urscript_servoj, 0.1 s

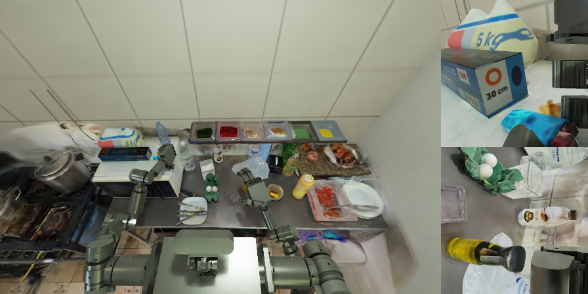R joints -116 92 -134 142 120 9 35, 406 -160 342, 44 45 -78, -90 18 -40, 122, tips -60 -29 152, -100 -166 147, -78 -189 142, -6 -90 63. L joints -126 -70 -79 97 -23 -55 -107, 649 390 332, 14 87 -47, 99 -9 12, 22, tips -57 92 119, -60 124 119, -32 136 121, -11 105 33. Camera -55 -61 1267, 64 3 -77, 2 -100 -3
servoj([-2.0252, 1.6027, -2.3448, 2.4708, 2.0951, 0.1516, 0.6148]) # right
rq_move(5) # right
set_thumb([-0.060, -0.029, 0.152]) # right
set_index([-0.100, -0.166, 0.147]) # right
set_middle([-0.078, -0.189, 0.142]) # right
set_ring([-0.006, -0.090, 0.063]) # right
servoj([-2.1937, -1.2186, -1.3757, 1.6886, -0.4085, -0.9603, -1.8741]) # left
rq_move(211) # left
set_thumb([-0.057, 0.092, 0.119]) # left
set_index([-0.060, 0.124, 0.119]) # left
set_middle([-0.032, 0.136, 0.121]) # left
set_ring([-0.011, 0.105, 0.033]) # left

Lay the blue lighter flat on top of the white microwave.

servoj([-2.0207, 1.6014, -2.3464, 2.4650, 2.0959, 0.1547, 0.6145]) # right
rq_move(0) # right
set_thumb([-0.060, -0.030, 0.151]) # right
set_ring([-0.006, -0.090, 0.064]) # right
servoj([-2.1822, -1.2126, -1.3938, 1.6858, -0.4433, -0.9412, -1.8861]) # left
set_thumb([-0.057, 0.091, 0.120]) # left
set_index([-0.060, 0.123, 0.119]) # left
set_middle([-0.032, 0.135, 0.120]) # left
set_ring([-0.011, 0.105, 0.032]) # left
